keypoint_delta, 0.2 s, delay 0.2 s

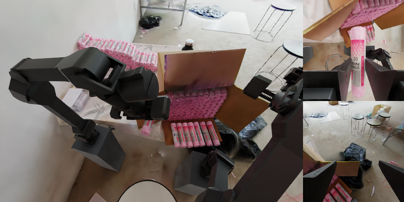R 387 322 244, 57 57 59, 72 0 -69, 86. L -5 383 213, 47 87 12, 86 -44 -25, 21. Camera 653, 0 81 59, 100 0 0

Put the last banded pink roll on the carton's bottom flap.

R500500500500500500500500500 L566616490482504537489497520
